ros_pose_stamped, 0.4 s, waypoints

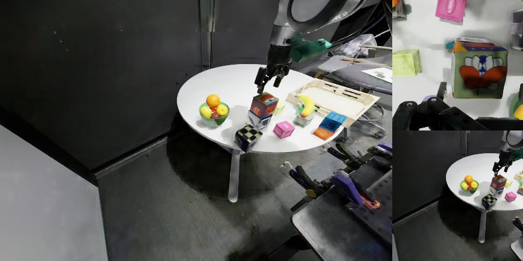R 553 51 190, 0 0 -100, -5 100 0, 88. Camera 221 511 487, 66 -25 -71, -43 -90 -8
pose: {position: {x: 0.5527, y: 0.0512, z: 0.1900}, orientation: {x: 0.026, y: -1.000, z: 0.000, w: 0.000}}
gripper: {position: 0.0884}

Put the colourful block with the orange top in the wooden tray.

pose: {position: {x: 0.5501, y: 0.0553, z: 0.1258}, orientation: {x: 0.021, y: -1.000, z: 0.001, w: 0.001}}
